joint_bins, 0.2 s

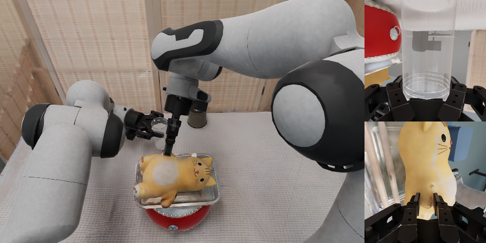R joints -1 12 24 -113 24 91 66, 381 28 274, -63 25 -74, -77 -2 64, 21. L joints -9 64 21 -73 -83 61 -83, 591 51 145, -41 -91 0, 91 -41 0, 59. Camera -86 -2 834, 72 -2 -69, -3 -100 -1

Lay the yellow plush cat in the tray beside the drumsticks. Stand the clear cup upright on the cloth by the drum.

127 128 128 128 128 128 128 0 127 127 129 127 127 129 127 177
